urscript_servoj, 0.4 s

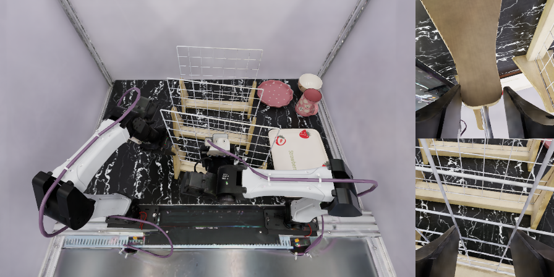R joints 85 88 73 -53 78 65, 181 -18 237, 98 0 -19, 1 -100 5, 48. L joints -21 74 65 -68 14 -99, 215 148 170, 14 -30 -94, 96 -19 20, 41. Camera -142 -5 854, 51 3 -86, 4 -100 -1
servoj([1.4847, 1.5372, 1.2670, -0.9291, 1.3537, 1.1345]) # right
rq_move(117) # right
servoj([-0.3664, 1.2847, 1.1343, -1.1810, 0.2367, -1.7306]) # left
rq_move(136) # left

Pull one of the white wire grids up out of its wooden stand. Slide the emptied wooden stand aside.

servoj([1.4900, 1.5494, 1.5496, -1.1917, 1.3784, 1.1545]) # right
rq_move(243) # right
servoj([-0.3711, 1.2972, 1.1188, -1.1771, 0.2309, -1.7341]) # left
rq_move(152) # left
